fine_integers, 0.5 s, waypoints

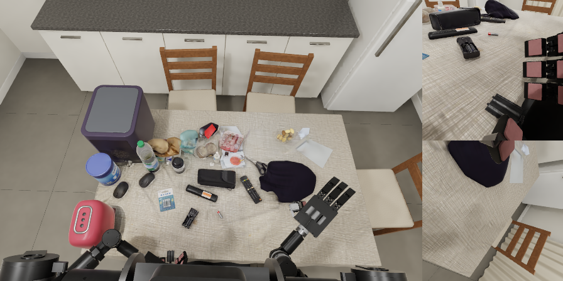R 358 -476 277, 94 2 -33, 2 -100 0, 117, tips -37 84 167, 69 210 227, 65 238 202, 64 257 170. L 109 185 34, -30 -14 -95, -16 98 -9, 55, tips -24 -98 159, -25 -153 166, -31 -175 143, -31 -194 116. Camera 79 -17 1371, 47 1 -88, 3 -100 0
35795,-47624,27734,-25564,-257,-18136,11700,-3735,8433,16688,6869,21021,22682,6494,23809,20214,6437,25709,16963,10929,18503,3409,2079,-28187,1664,5505,-2380,-9763,15861,-2457,-15276,16621,-3074,-17548,14298,-3072,-19426,11567

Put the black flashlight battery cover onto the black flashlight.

35795,-47624,27733,-25564,-257,-18136,11700,-3731,8436,16685,6795,21007,22673,6483,23807,20213,6354,25691,16956,10988,18166,875,1925,-28276,1737,5410,-2422,-9752,15858,-2471,-15250,16601,-3063,-17563,14308,-3085,-19402,11551
